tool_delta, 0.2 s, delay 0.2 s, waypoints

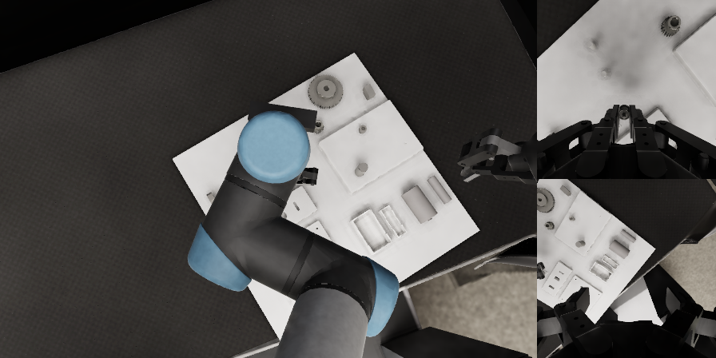R 269 534 103, -1 100 -3, 93 0 -37, 85. L 11 776 168, 2 99 10, 99 0 -16, 12. Camera 833, 0 98 21, 100 0 0

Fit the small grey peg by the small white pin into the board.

R500500500 L492495489500506499489
